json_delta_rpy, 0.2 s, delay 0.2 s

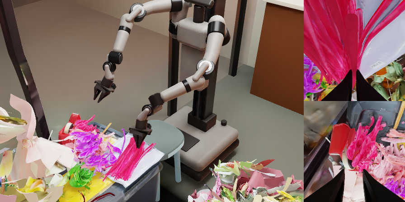R 557 -229 184, 55 -18 -81, -15 94 -31, 25. L 604 120 86, 44 21 -88, -38 93 3, 5. Camera 1562 1064 1277, -62 -55 -56, -67 75 0

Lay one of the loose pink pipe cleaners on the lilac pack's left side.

{"right": {"grip": 0.29}, "left": {"position": {"x": -1.4, "y": 11.0, "z": -2.7}, "rotation": {"roll": 1.5, "pitch": 0.0, "yaw": -1.5}, "grip": 0.00}}
